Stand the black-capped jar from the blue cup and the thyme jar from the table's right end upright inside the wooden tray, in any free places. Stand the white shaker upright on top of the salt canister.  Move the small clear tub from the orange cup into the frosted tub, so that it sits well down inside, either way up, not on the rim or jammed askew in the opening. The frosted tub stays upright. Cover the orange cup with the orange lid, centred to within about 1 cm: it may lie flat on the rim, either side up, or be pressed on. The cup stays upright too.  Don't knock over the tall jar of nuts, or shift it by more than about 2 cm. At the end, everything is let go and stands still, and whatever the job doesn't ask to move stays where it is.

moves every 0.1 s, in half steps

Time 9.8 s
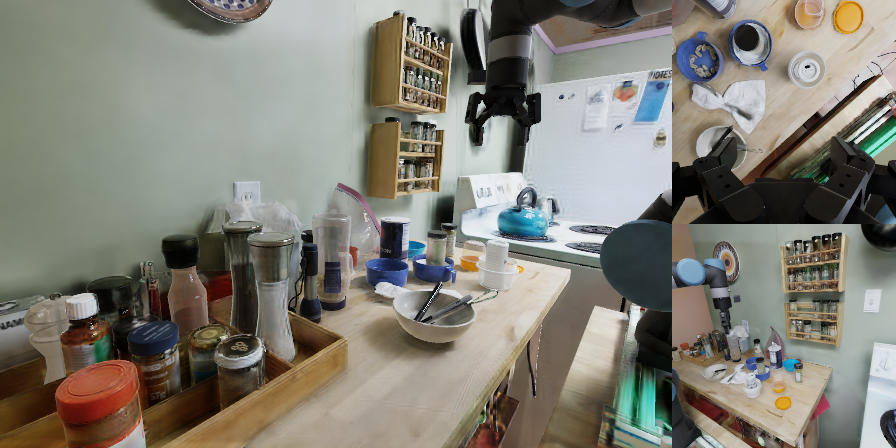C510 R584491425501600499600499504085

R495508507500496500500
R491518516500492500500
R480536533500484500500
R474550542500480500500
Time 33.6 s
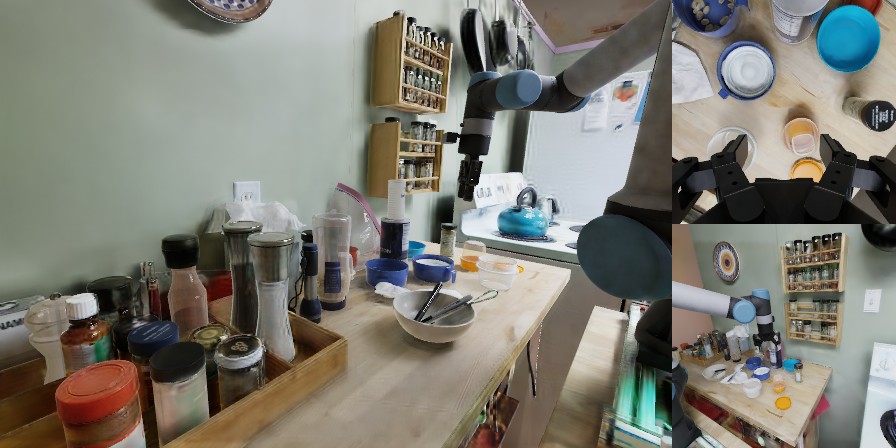C510 R588525470493600502515499599066

R589594545498476488500
R562592532498478492500
R539584521499482494500
R516564509499488496500
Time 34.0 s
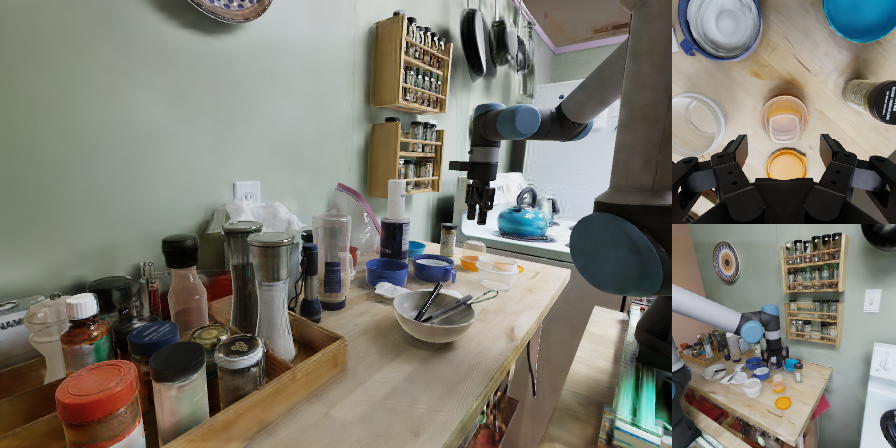C510 R599542476498600500502500600066

R509546504499492496500
R504520501
R502508502
hold
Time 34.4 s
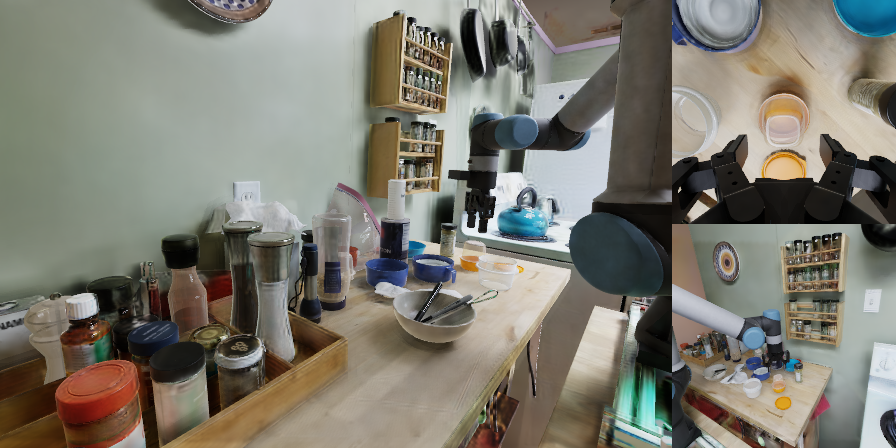C510 R600546476500600500499500600066

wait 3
R500514500500498500508
R500528500500498500508
R500552500500496500507
R500564500
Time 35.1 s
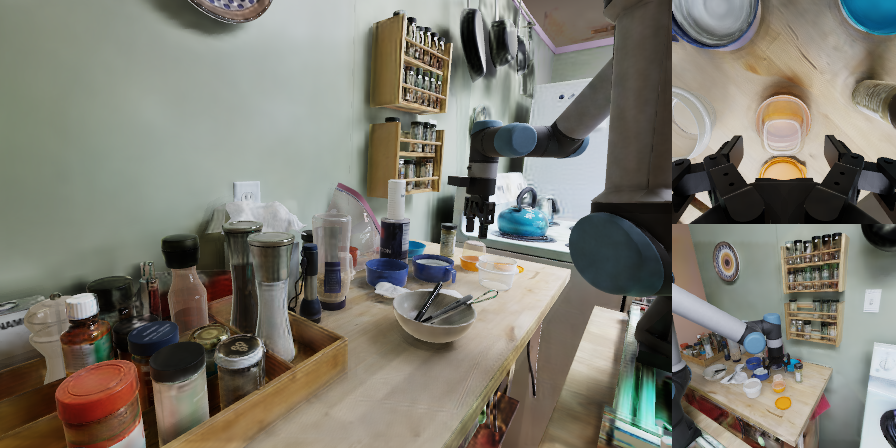C510 R600552476500600500498500600074

R502558498
R502540498
R502518498
R500508500
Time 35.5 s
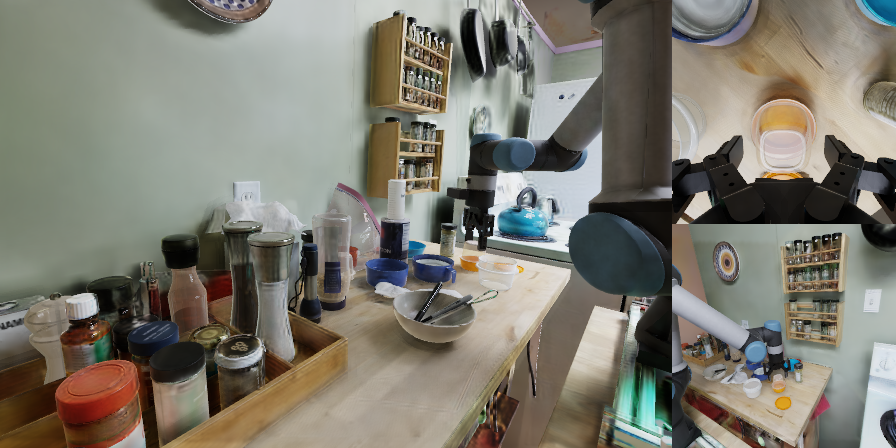C510 R600559476500600500497500600074

hold
hold
R500500500500498500460
R500500500500498500460
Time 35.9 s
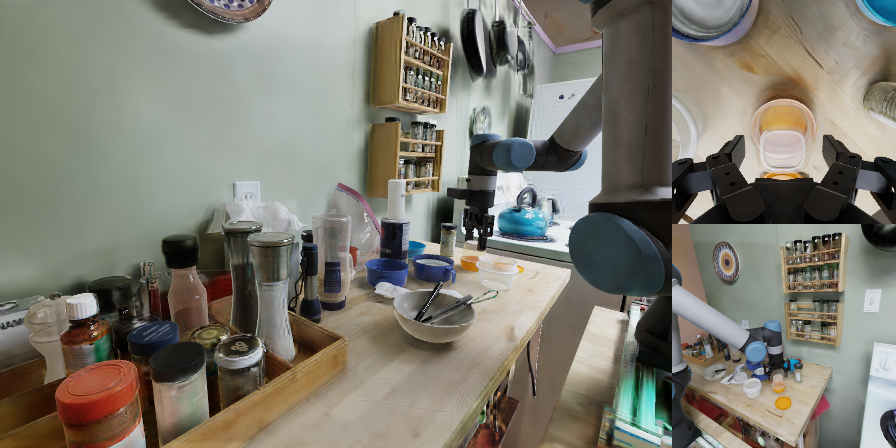C510 R600559476500600500497500600063

R500500500500500500460
R500500500500500500460
R500498498500500500460
R500498500500500500460
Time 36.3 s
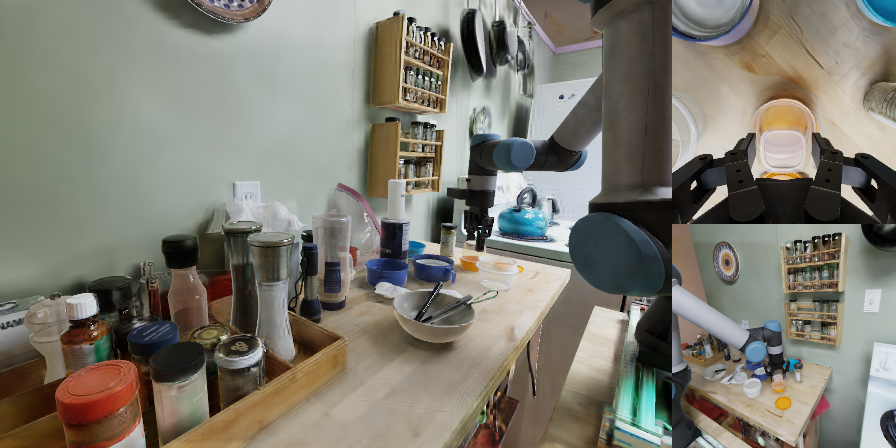C510 R600558476500600500497500600050

R500498498500500500460
hold
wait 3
R500486500500502500490
R500472500500506500490
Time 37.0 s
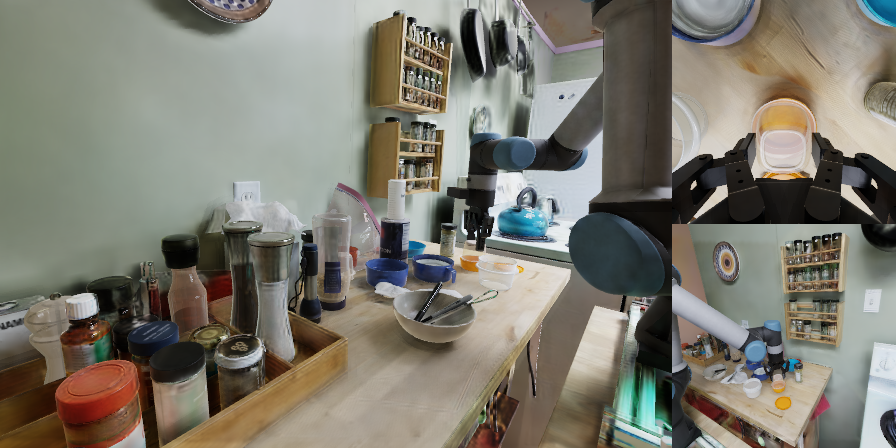C510 R600557476500600500498500600050

R500444500500510500490
R500426500502514500490
R499412486502518500490
R498412472502520500490
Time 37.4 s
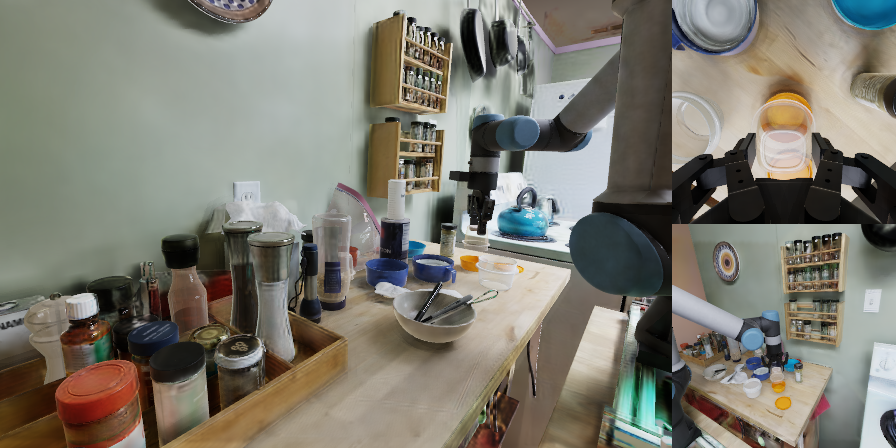C510 R600545474500600500507500600050

R498432441500520500490
R498454421500518500490
R498480411500518500490
R497492415500516500490
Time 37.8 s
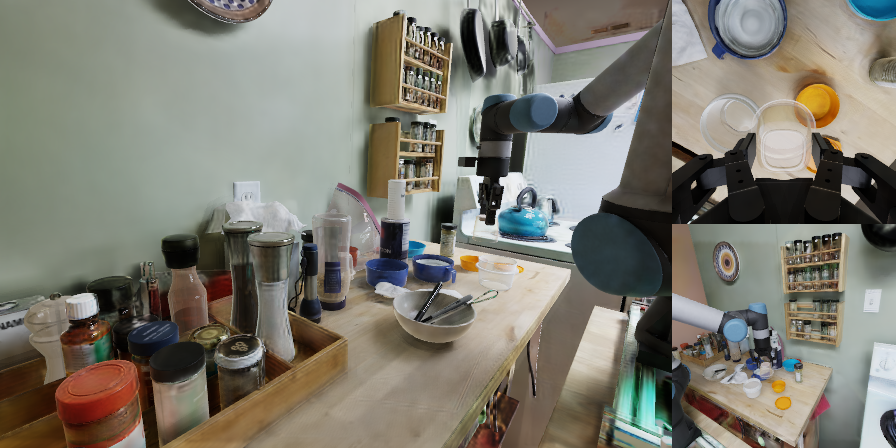C510 R600537460500600500519500598050

R498500437500512500490
R499500455500508500490
R500500480
R500500490
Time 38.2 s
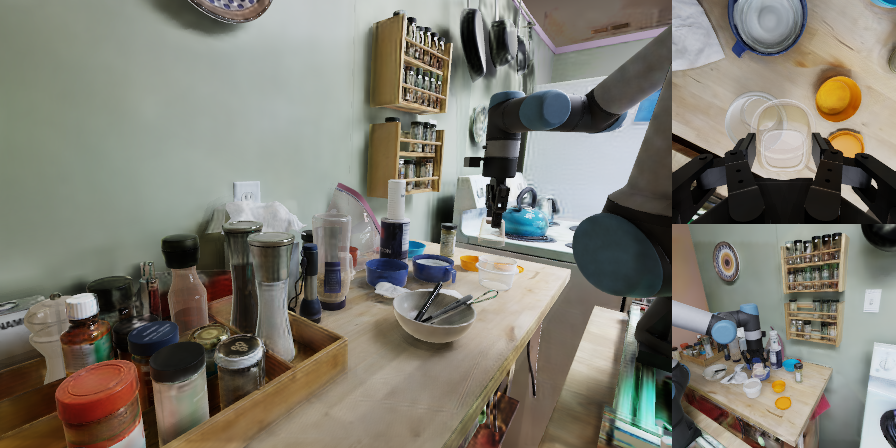C510 R599537453500600500524500597050

hold
hold
R499502486
R499502474
R499508453
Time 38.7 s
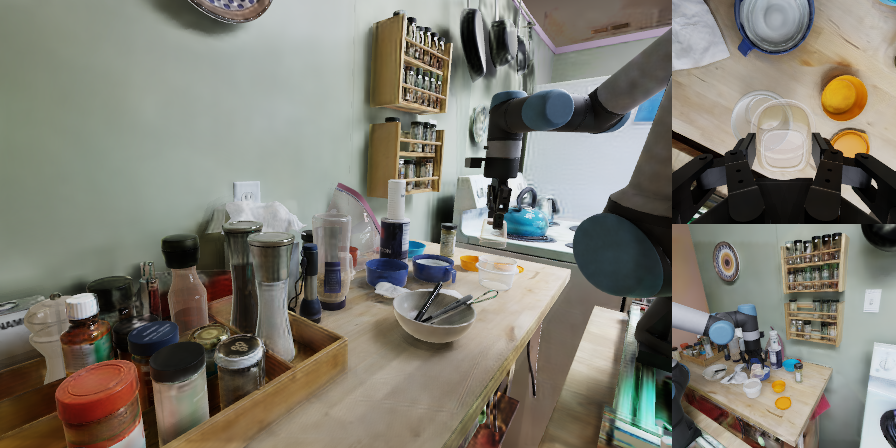C510 R599537450500600500524500597050

R499514443
R499538453
R499556474
R500566492
